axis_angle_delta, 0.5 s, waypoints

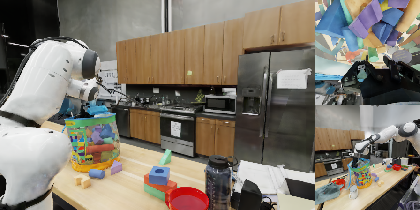R 539 501 208, -4 39 -92, -100 -4 3, 59. Camera -173 -478 490, 86 50 -14, 50 -87 -3

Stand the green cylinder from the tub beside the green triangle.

position: 0.5 1.1 -2.9; rotation: -0.70 -0.72 -0.03 1.6; gripper: 6.0
